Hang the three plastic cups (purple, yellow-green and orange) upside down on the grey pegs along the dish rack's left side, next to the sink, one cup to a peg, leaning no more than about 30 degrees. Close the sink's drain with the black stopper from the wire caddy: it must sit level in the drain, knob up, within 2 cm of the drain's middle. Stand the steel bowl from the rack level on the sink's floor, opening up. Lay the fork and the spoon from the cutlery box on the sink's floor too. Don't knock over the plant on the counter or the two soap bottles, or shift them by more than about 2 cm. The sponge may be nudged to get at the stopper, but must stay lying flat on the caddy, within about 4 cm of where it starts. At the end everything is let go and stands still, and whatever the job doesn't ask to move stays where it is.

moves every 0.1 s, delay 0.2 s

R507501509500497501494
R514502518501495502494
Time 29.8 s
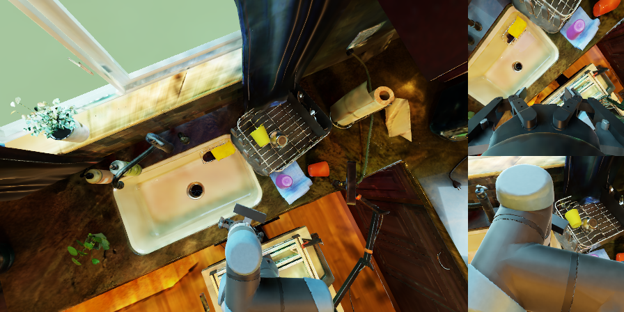C582 R504681212500600498594499466085

R528504536502489503483
R540506550503485505483
R551508565504481506477
R559510574504478506478
R564511581505476506479
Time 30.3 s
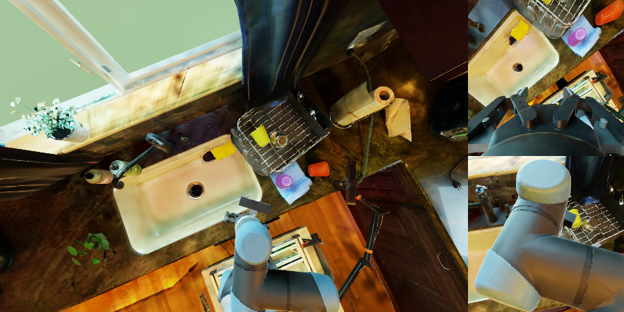C582 R509682220498600500596502473074

R568511584506475506481
R569511585507475506484
R570512586507475506487
R570512586508475506492
R570512587508474505493
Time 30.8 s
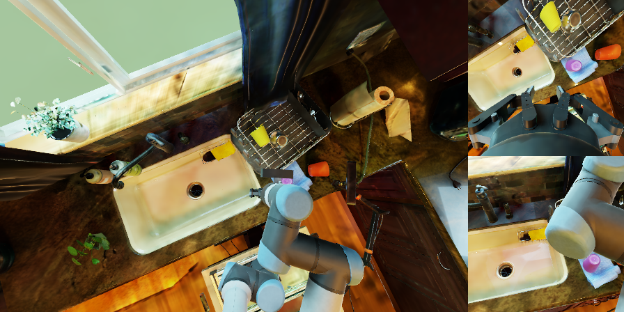C582 R528685244491600504600509497050

R570512587509474505500
R570512587510474505500
R570512587510475504500
R570512587511475504500
R570513587511475503500
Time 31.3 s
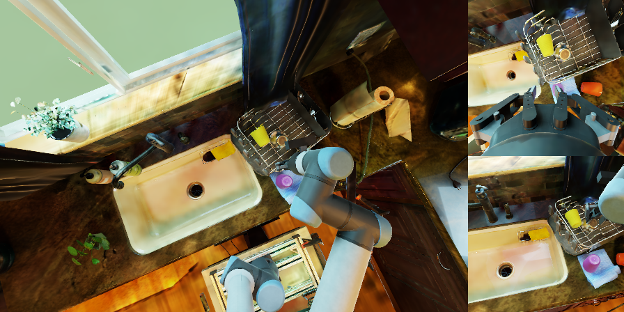C582 R548688270484598509596513525042

R570513587512475502500
R570513587513475501500
R570513586513475501500
R569513585514476500500
R567513583514477500500
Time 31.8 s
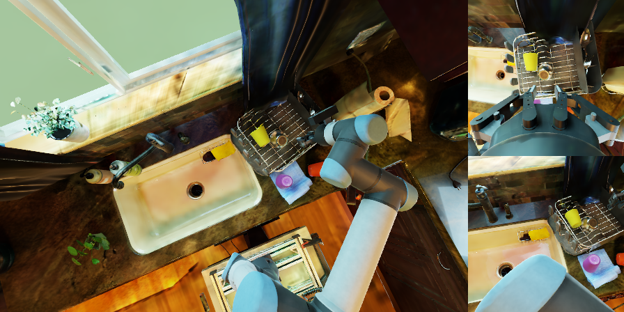C582 R569691296478596516586511551042

R558515573512480500500
R549517564511482500500
R533523548507487500500
R519527535505491500500
R510523522503495500500
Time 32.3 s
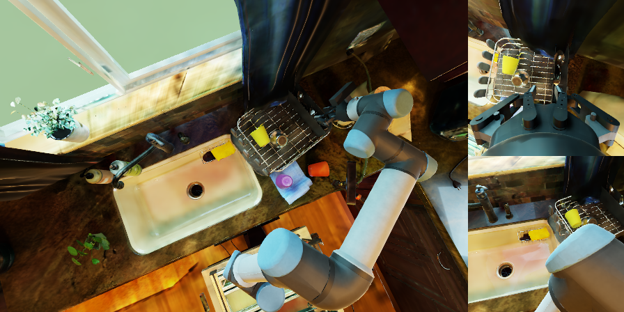C582 R587694320473593524572503570042

R504517512
R502511506
R500507503
R500505501
R499505501
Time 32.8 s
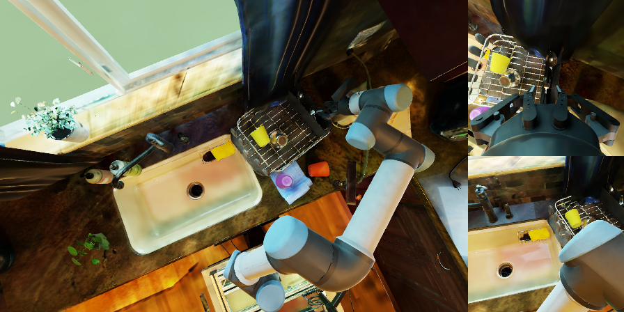C582 R591699327472593526568500574042

R499505500
R499504500
R499503500
hold
hold
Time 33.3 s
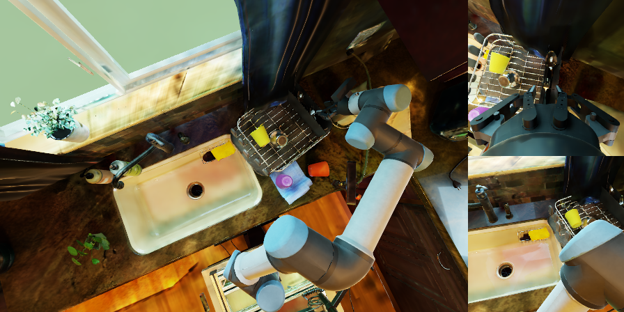C582 R591700327472593526567500574042

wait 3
R497510503
R494521506
R491532509
R489540511499501500500
R489540511
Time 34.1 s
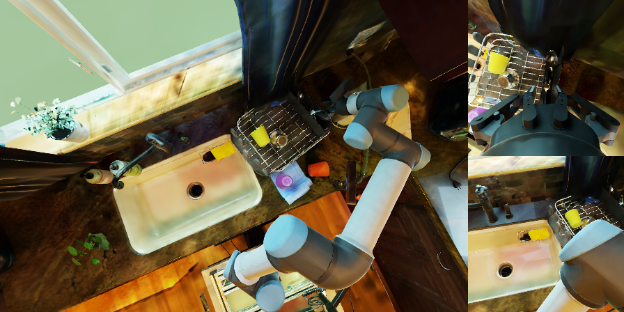C582 R590702328472593525567500574042

R489537510
R492527507
R495518505
R498510503500500499460
R500505501500500499460
